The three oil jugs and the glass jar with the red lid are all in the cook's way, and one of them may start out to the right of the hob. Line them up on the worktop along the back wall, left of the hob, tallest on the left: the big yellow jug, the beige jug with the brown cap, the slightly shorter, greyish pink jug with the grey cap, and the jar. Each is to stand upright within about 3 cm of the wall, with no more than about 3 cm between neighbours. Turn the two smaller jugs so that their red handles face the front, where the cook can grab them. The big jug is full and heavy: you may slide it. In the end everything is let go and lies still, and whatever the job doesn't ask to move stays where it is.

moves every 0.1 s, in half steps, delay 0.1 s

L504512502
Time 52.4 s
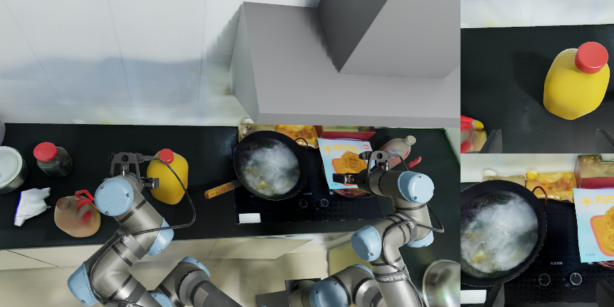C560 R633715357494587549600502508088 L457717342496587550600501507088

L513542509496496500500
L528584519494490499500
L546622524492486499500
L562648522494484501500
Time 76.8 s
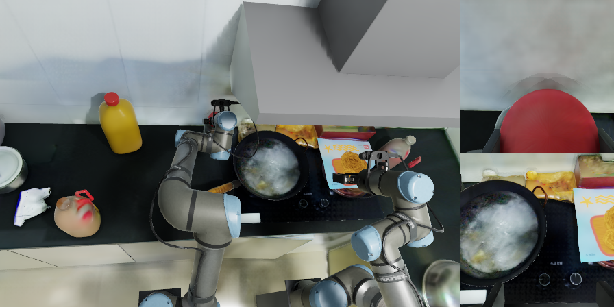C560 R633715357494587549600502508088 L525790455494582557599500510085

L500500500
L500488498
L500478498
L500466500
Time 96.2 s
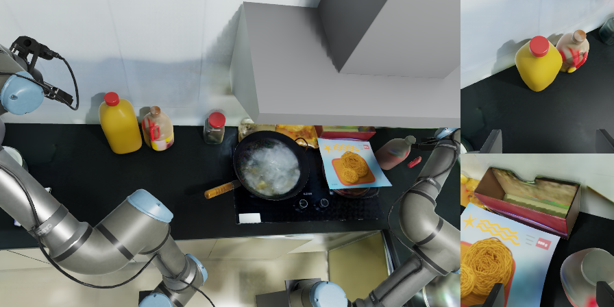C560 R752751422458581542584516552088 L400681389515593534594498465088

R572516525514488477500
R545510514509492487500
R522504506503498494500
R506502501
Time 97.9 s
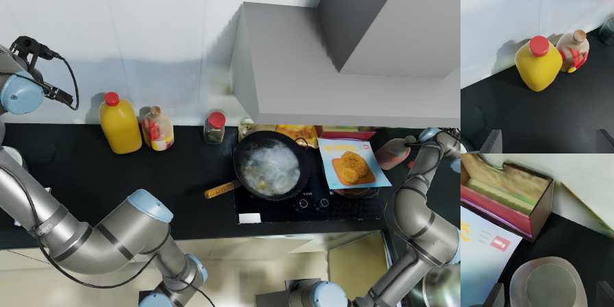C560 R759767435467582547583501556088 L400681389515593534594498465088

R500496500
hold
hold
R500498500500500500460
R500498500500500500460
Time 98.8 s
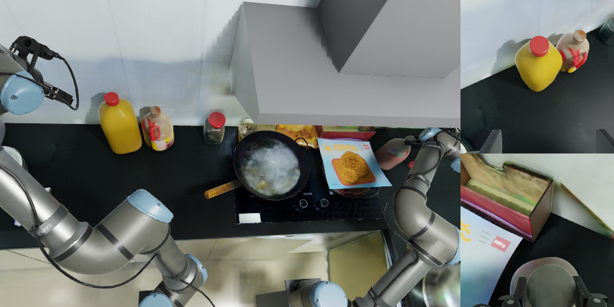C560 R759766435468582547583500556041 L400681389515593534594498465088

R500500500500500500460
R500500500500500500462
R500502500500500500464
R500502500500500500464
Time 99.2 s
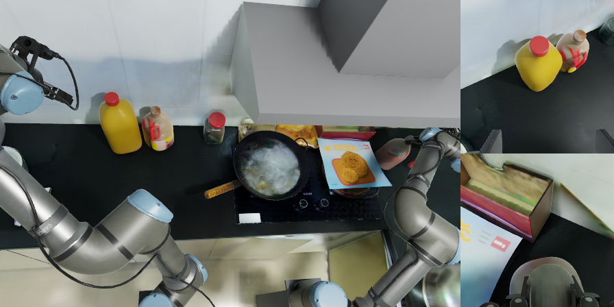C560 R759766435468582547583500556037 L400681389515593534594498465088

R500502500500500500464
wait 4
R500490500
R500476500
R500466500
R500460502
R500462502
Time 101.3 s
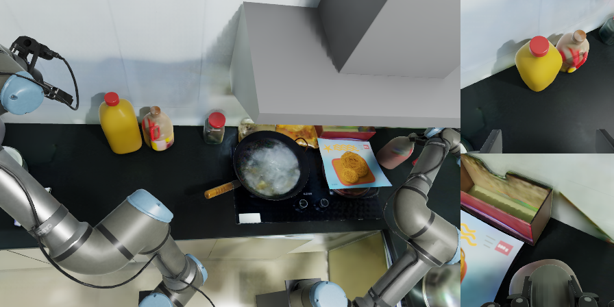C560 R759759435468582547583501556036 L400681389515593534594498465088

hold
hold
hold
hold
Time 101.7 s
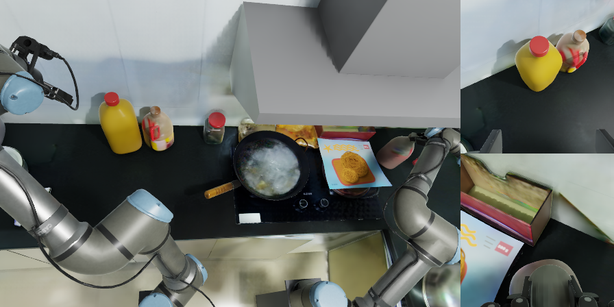C560 R759759435468582547583500556036 L400681389515593534594498465088

hold
R505498492
R515498471498496498490
R532498437498492496490
R547498400496486496490
R556496369494482495490
R558494347494478495490
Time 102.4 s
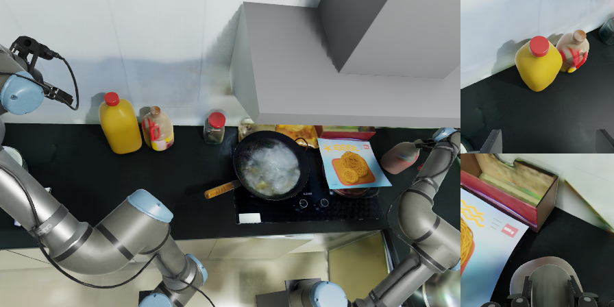C560 R764758423466583544579500561035 L400681389515593534594498465088

R558488329494476495490
R551488314496474498490
R540484307496472500490
R528482308500472502490
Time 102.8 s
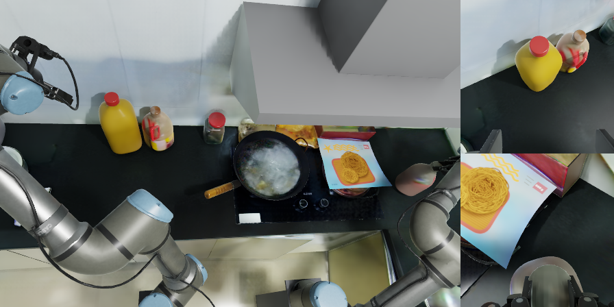C560 R774756392462585536569500573035 L400681389515593534594498465088

R517480317502472504490
R508480330503474506490
R500480349503478506490
R494482373503482506490
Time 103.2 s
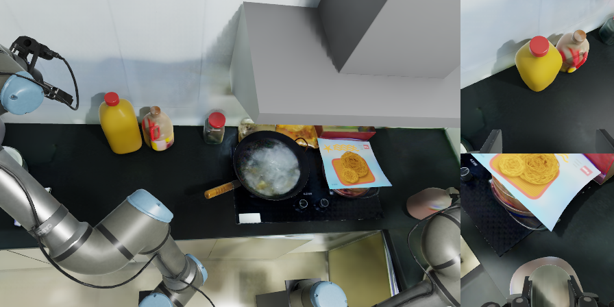C560 R777752360454584530555500583035 L400681389515593534594498465088

R491486405502486504490
R494490439502492502490
R497498472
R499502490
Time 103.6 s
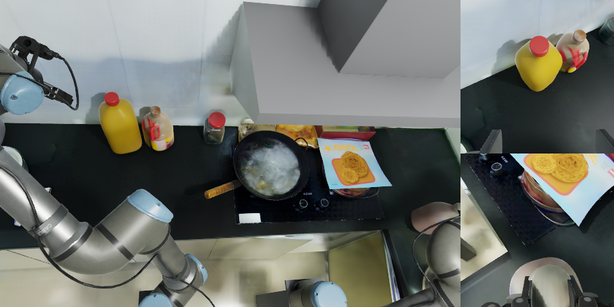C560 R776749344450582528549500587035 L400681389515593534594498465088

hold
hold
hold
R493498505
R474488520498498500490
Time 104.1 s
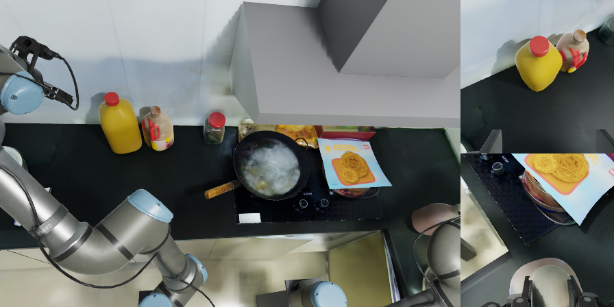C560 R776749344450582528549500587035 L400681389515593534594498465088

R444470545
R409454568496496496490
R378442583494496495490
R345434590495496493490
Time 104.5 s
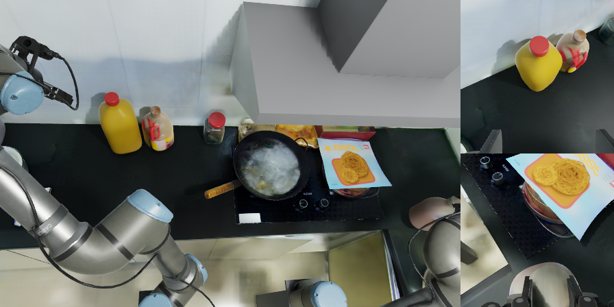C560 R765744352451583526548501588035 L400681389515593534594498465088

R317432590495496493490
R288432579497496494490
R267436565497496494490
R249444541499496494490
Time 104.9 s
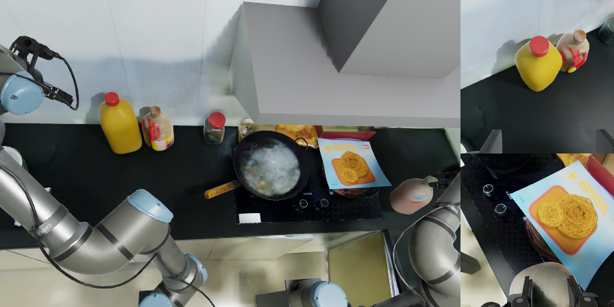C560 R731732367453586522545502589035 L400681389515593534594498465088

R239456516501494494490
R238472488500494496490
R245490460502496496490
R259506436502496498490
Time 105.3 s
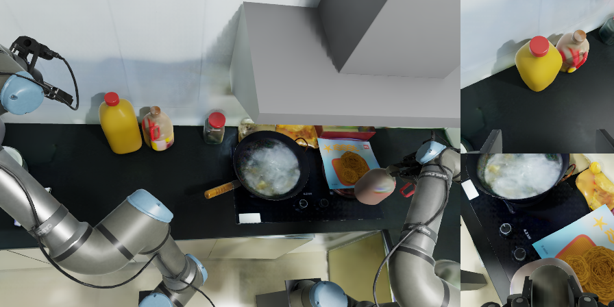C560 R684725369455587521542500591035 L400681389515593534594498465088

R277524413504496500490
R302540401504494502490
R325554393504496504490
R351564392503494506490
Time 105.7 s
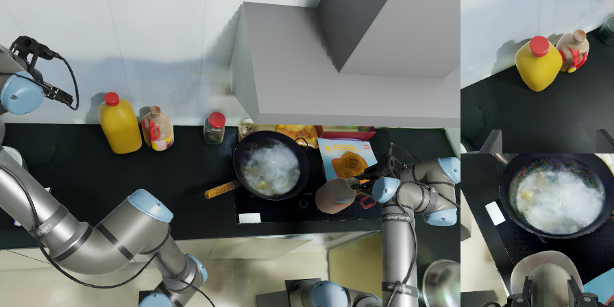C560 R645729353454586521540499592035 L400681389515593534594498465088

R375570394501496506490
R399574402501496506490
R420572414501496506490
R439568426501496508490
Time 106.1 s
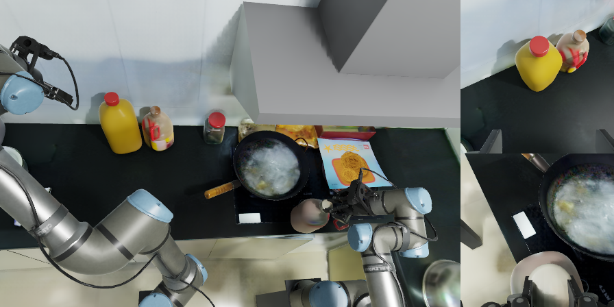C560 R623742334450584521538499593035 L400681389515593534594498465088

R455558442501496506490
R468544459
R480526478502498502490
R491512493
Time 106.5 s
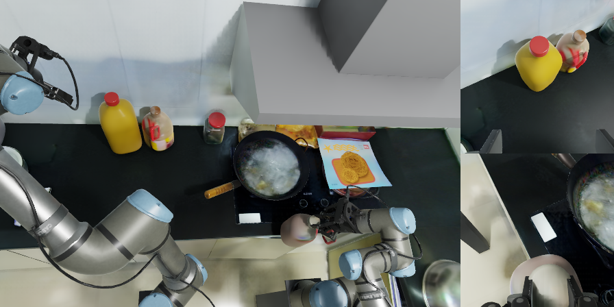C560 R615752324447582520536500593035 L400681389515593534594498465088

hold
hold
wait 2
R498500504
R489504507498500498490
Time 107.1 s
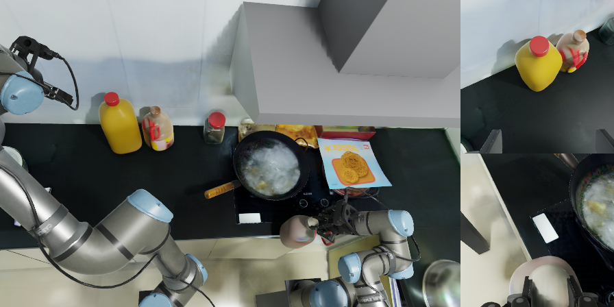C560 R614753323446582520535500594035 L400681389515593534594498465088

R475510512496500496490
R458516518495500491490
R444520521495502491490
R430520524495502489490
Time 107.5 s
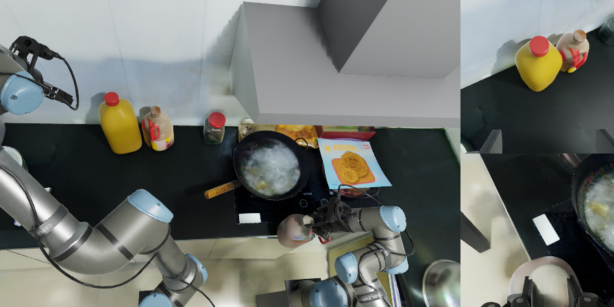C560 R609754326449584519535501594035 L400681389515593534594498465088

R416520522497504490490
R402516519499504492490
R390514514503504494490
R381510505504504498490
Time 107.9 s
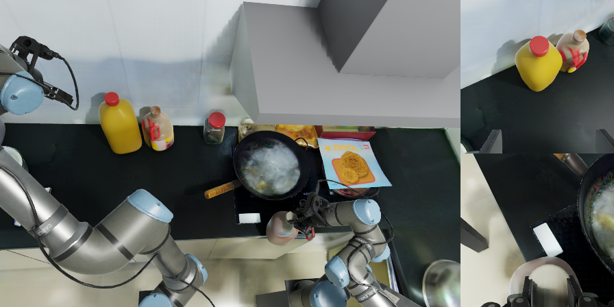C560 R593758329454587518537500593035 L400681389515593534594498465088

R374508494504506500490
R373502482504508504490
R378500473503508506490
R387496465505506509490
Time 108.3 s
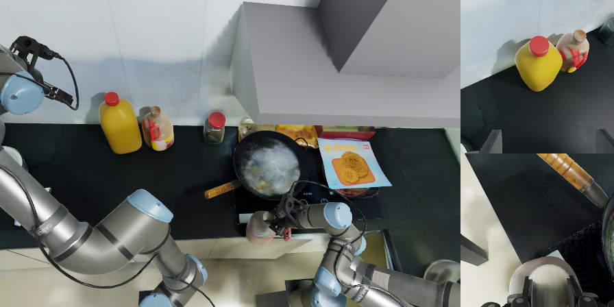C560 R571759328454586522541499591035 L400681389515593534594498465088

R401494463503504510490
R417494464503504510490
R438494470501504508490
R462496480
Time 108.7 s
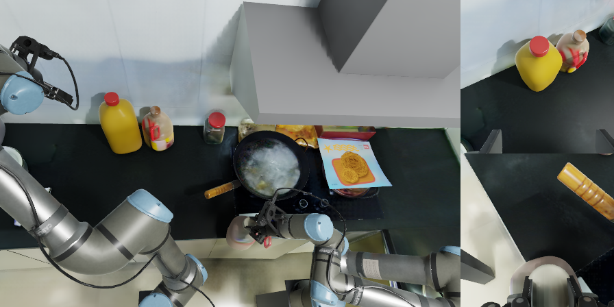C560 R552758320449582525543500590035 L400681389515593534594498465088

R485498493
R496498502
R498496504
R500496504
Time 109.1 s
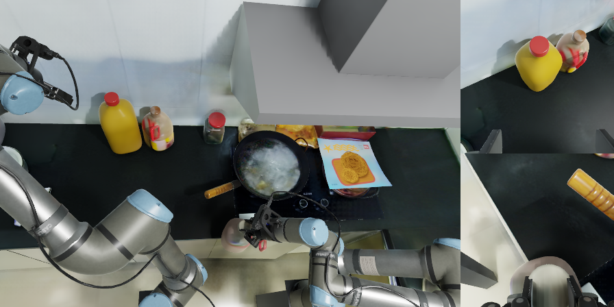C560 R550758319449582525544500590035 L400681389515593534594498465088

R500496502
R500496502
R500496502
hold
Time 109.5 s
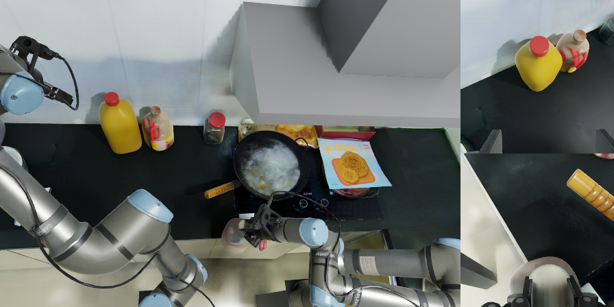C560 R550758319449582525544500590035 L400681389515593534594498465088

hold
hold
hold
R492496501500498500490
R468484501498490498490
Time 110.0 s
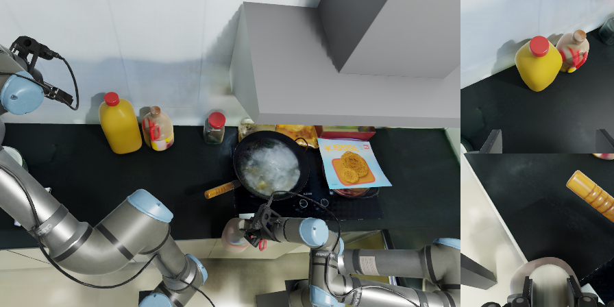C560 R550757319449582525544500590035 L400681389515593534594498465088

R432470502498480496490
R395460504499470494490
R364460512498464496490
R339466521498458496490
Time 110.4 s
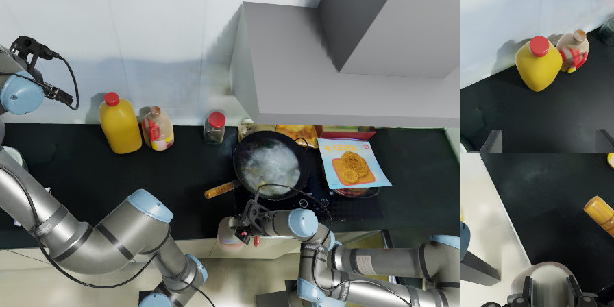C560 R537752320448584518532499595035 L400681389515593534594498465088

R322482534498456498490
R315500543498454500490
R322518552498456504490
R338532555498460504490
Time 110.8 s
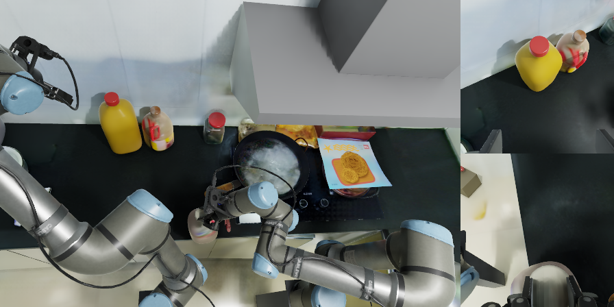C560 R501749327446584501501500600035 L400681389515593534594498465088

R364540554499466506490
R395538545500474504490
R435528528500484504490
R471514511500492502490
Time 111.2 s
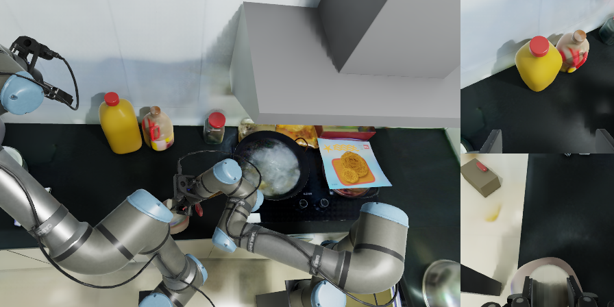C560 R482755335444582492485500599035 L400681389515593534594498465088

R494506501
hold
hold
hold
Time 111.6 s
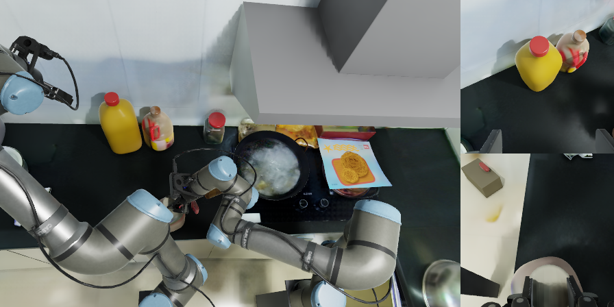C560 R480756336444582490483500599035 L400681389515593534594498465088

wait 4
R499502508498504498490
R497506532498514496490
R494508566499530494490
R492510604499546490490
R492512632499560490490
R498514656499570490490
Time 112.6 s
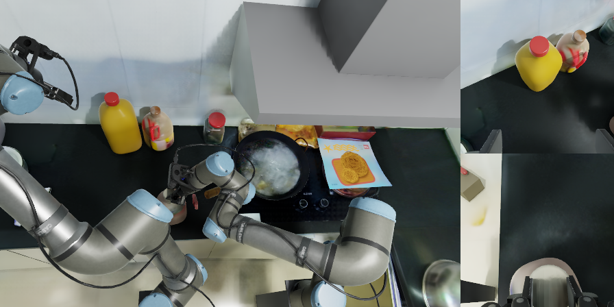C560 R479758349446584500503501600035 L400681389515593534594498465088

R506516671501580492490
R515512684501584494490
R527510687502588496490
R535508684504586498490
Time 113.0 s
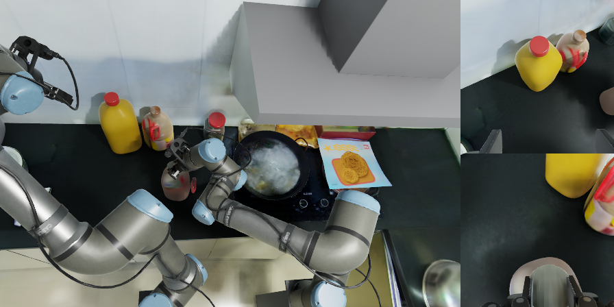C560 R480760380457587524550500587035 L400681389515593534594498465088

R544504675506584501490
R548502659508576505490
R547500641509568507490
R544500615509558507490
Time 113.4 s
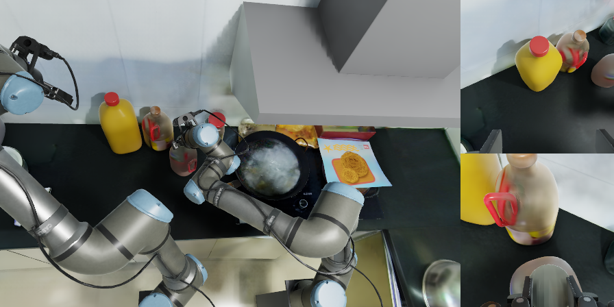C560 R488761410474585545586499552035 L400681389515593534594498465088

R534498588508544505490
R525498553506528503490
R512496525504512500490
R503498506
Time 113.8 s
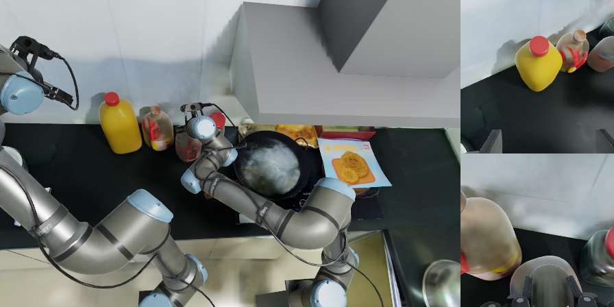C560 R493761424484582554596500529035 L400681389515593534594498465088

hold
hold
R502496502
R502496502
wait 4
R499498512
R498498524498502502490
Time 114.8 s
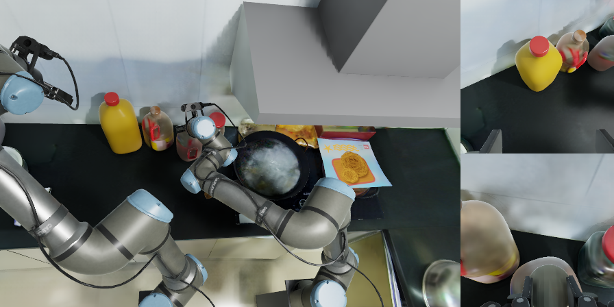C560 R494761425485582555596499528035 L400681389515593534594498465088

R497500534
R497506532498504500490
R497506532
R498504524498504500490
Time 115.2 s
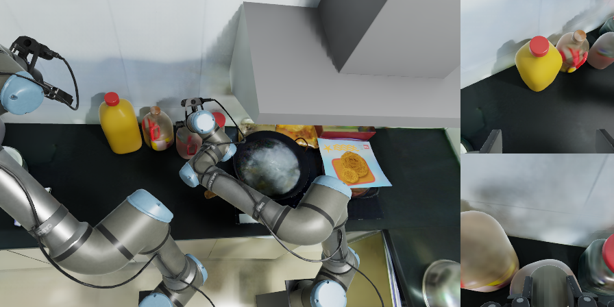C560 R493761431485582555597500526035 L400681389515593534594498465088

R500504526
R498506526
R499506530
R499506528498502498490
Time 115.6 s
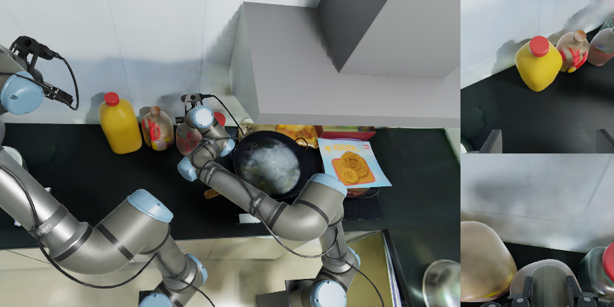C560 R493761435485582555597501525035 L400681389515593534594498465088

R498504524
R498506522
R500506518
R500506518
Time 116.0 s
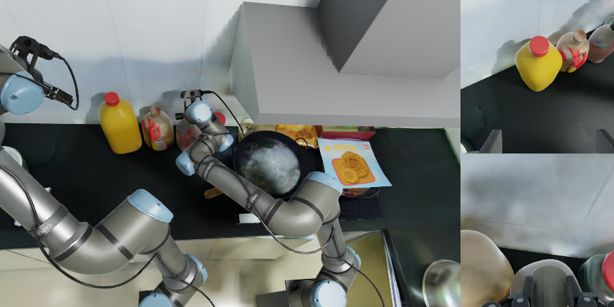C560 R492761440486583554597500524035 L400681389515593534594498465088

R499506516
R499506516
R499506512
R499506512
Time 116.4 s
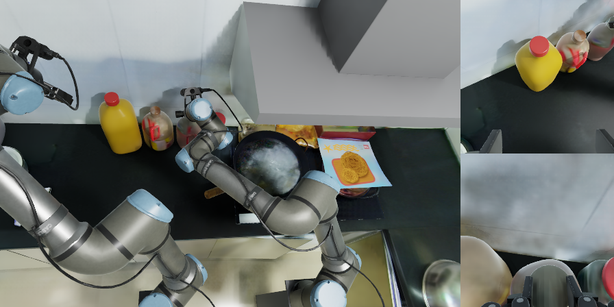C560 R492761442486583554597500524035 L400681389515593534594498465088

R501506510
R501506510
R501504510
R499504508
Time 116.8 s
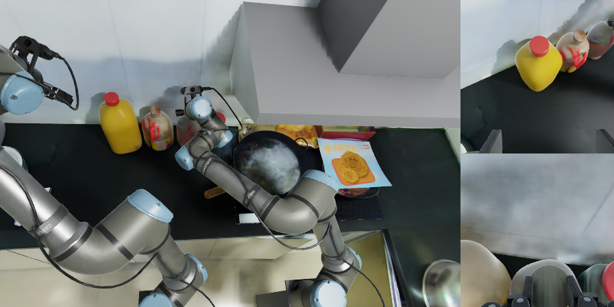C560 R492761444486583554597500524035 L400681389515593534594498465088

R499506506
R500508504
R499510506
R499508506
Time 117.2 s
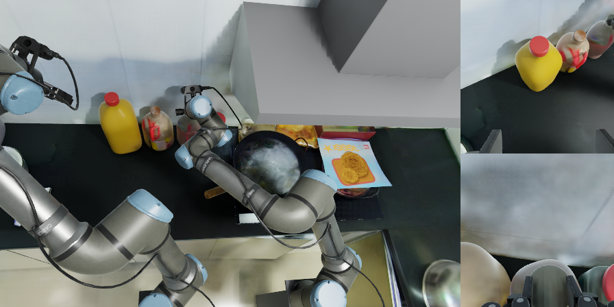C560 R492762445487583554597500524035 L400681389515593534594498465088

R500508504
R500506504
R500506504
R500506504
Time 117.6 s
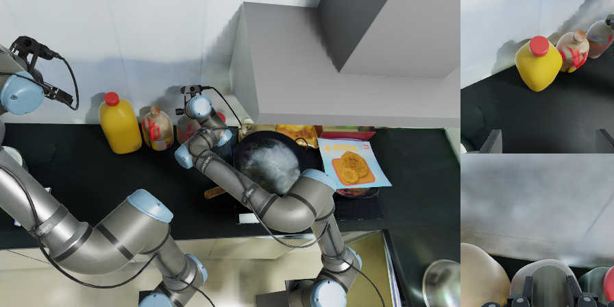C560 R492763446487583554597500524035 L400681389515593534594498465088

R500506502
R500508502
R500506500
R500508500
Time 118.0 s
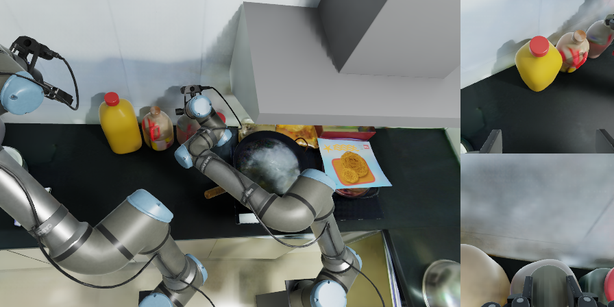C560 R492763447486583554597500524035 L400681389515593534594498465088

R500508500
R500508500
R502508500
R502508498
R502508498
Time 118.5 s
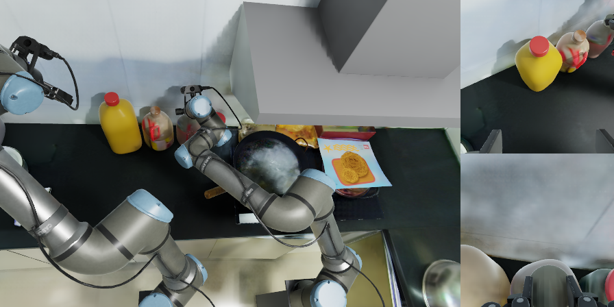C560 R492763447486583555597500524035 L400681389515593534594498465088

R502506498
R502506498
R502506498
R502506498
R502506498
R502506498
R502506498
R502504498
R502504498
R500504500
R500504500
R500504500
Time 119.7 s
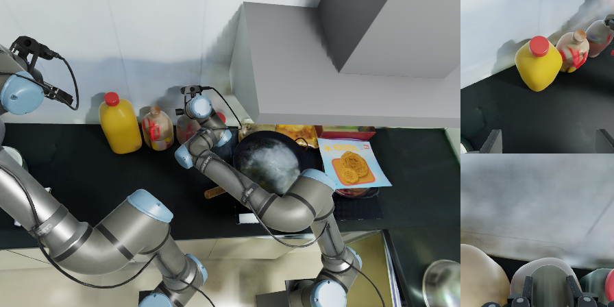C560 R492764447486583554597500524035 L400681389515593534594498465088

hold
hold
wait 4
R500504500500502500540
R500504500500502500540
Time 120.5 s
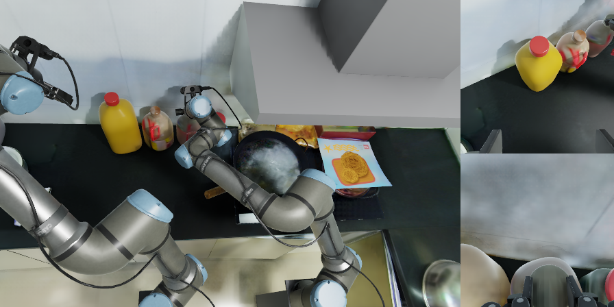C560 R492764447486583554597500524035 L400681389515593534594498465088

R500502500500500500540
R500500498500500500540
R500488498500500500535
R500474500500500502523
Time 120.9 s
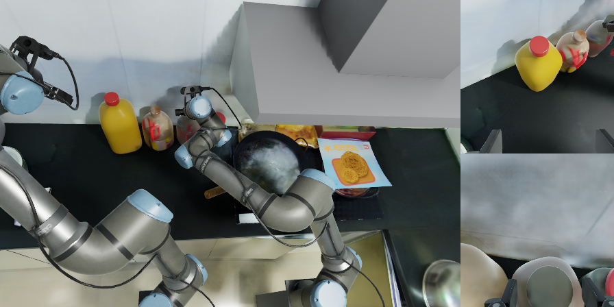C560 R492764447487583554597500524071 L400681389515593534594498465088

R500460500500500500511
R498454500
R500456500
R498466500
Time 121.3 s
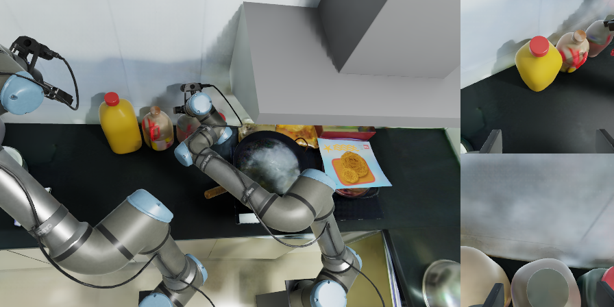C560 R492760447487583554597500523088 L400681389515593534594498465088

R498478500
R500486500
R500490500
R500490498
